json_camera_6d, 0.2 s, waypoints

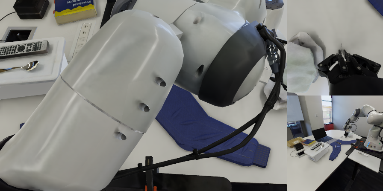R 346 -57 962, 12 52 85, -86 -37 34, 15. Camera 850, -13 -52 -85
{"arm": {"position": [0.346, -0.057, 0.962], "rotation": [-0.493, 0.772, -0.402, -0.862, -0.371, 0.345], "gripper": 0.015}}

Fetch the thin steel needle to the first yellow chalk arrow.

{"arm": {"position": [0.349, -0.054, 0.969], "rotation": [-0.495, 0.772, -0.399, -0.861, -0.371, 0.349], "gripper": 0.015}}
